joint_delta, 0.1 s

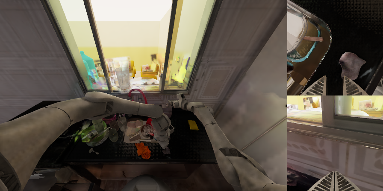R joints -35 -19 3 -86 4 -34 32, 766 -251 209, 84 34 -43, 38 -93 0, 0. L joints -23 11 104 -95 -120 50 49, 374 -118 69, 13 -16 -98, -85 -53 -3, 25. Base. Camera 60 26 743, 84 0 -55, 0 -100 0

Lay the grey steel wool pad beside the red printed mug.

L500475503528500512489499 B500500503
